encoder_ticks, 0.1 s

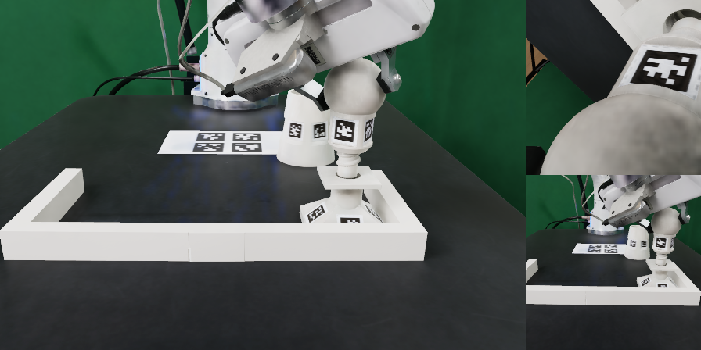R joints -19 32 22 -109 33 128 -118, 600 98 151, -11 59 -80, -68 -63 -37, 60. Camera 1078 -28 240, -93 8 -35, 8 100 2
1832,2417,2297,807,2420,3504,710,60

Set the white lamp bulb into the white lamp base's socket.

1832,2427,2299,810,2422,3514,703,19
